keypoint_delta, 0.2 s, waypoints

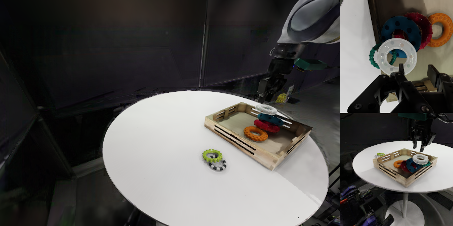R 406 248 526, -12 99 -4, -90 -13 -42, 45. Camera 379, -2 49 87, 100 4 0

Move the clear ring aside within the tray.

R499508499497499499505501502
